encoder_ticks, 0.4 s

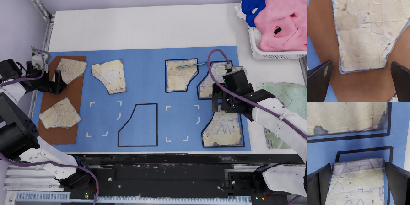R joints 22 84 44 -26 12 21, 279 -214 33, 45 -1 -89, -2 -100 0, 82. L joints 36 108 65 -17 34 44, 383 490 32, 66 -21 -73, -31 -95 -1, 88. Camera 4 6 849, 33 7 -94, 3 -100 -7
2303,2999,2553,1754,2181,2282,82,2452,3272,2793,1854,2437,2551,88

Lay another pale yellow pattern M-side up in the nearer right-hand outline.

2278,3022,2563,1747,2176,2280,71,2452,3272,2793,1854,2437,2551,89
